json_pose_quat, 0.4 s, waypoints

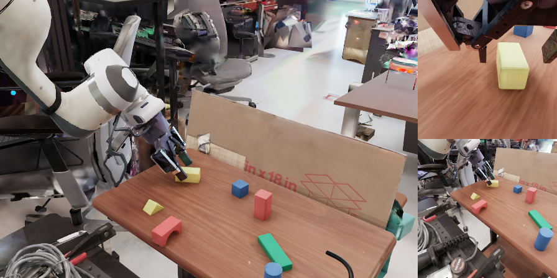R 620 200 32, 31 -47 -83, -82 -57 2, 68. Camera 52 -398 546, 66 60 -46, 67 -74 0
{"arm": {"position": [0.620, 0.200, 0.032], "rotation": [0.143, 0.848, -0.440, 0.258], "gripper": 0.068}}

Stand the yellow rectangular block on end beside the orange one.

{"arm": {"position": [0.623, 0.200, 0.021], "rotation": [0.142, 0.846, -0.440, 0.265]}}
